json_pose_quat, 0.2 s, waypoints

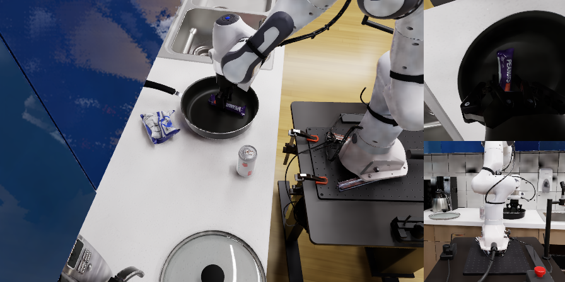R 467 -182 24, -3 3 -100, 37 93 1, 55. Camera 488 640 898, 2 -60 -80, -100 -4 0
{"arm": {"position": [0.467, -0.182, 0.024], "rotation": [0.018, -0.191, -0.981, -0.009], "gripper": 0.055}}

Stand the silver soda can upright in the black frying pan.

{"arm": {"position": [0.477, -0.192, 0.025], "rotation": [0.001, -0.192, -0.981, 0.000], "gripper": 0.056}}
